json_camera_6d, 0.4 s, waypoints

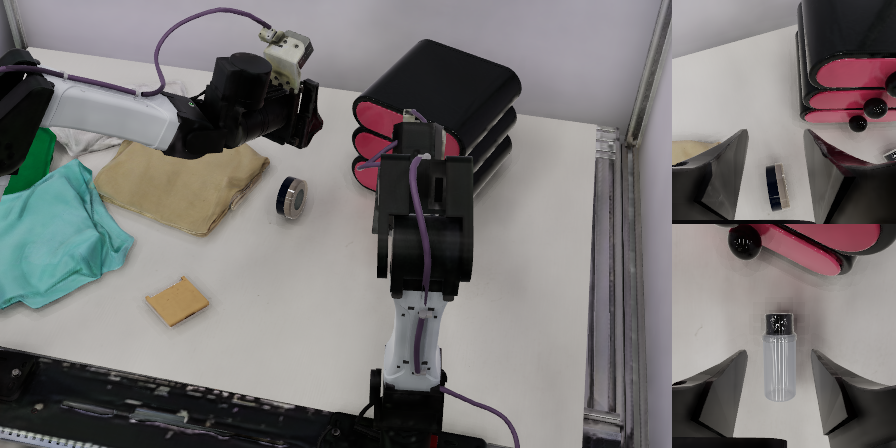R 114 7 1407, 10 4 99, 99 10 -10, 60. L -49 -163 1424, 54 -34 77, 83 40 -40, 49. Camera 1048, 0 -72 -70
{"right": {"position": [0.114, 0.007, 1.407], "rotation": [0.104, -0.994, 0.035, 0.990, 0.100, -0.101], "gripper": 0.060}, "left": {"position": [-0.049, -0.163, 1.424], "rotation": [0.169, -0.853, -0.494, 0.827, 0.396, -0.400], "gripper": 0.049}}

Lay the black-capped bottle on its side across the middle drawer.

{"right": {"position": [0.113, 0.042, 1.435], "rotation": [0.103, -0.994, 0.038, 0.990, 0.098, -0.105], "gripper": 0.060}, "left": {"position": [-0.049, -0.161, 1.425], "rotation": [0.178, -0.855, -0.488, 0.828, 0.398, -0.396], "gripper": 0.048}}
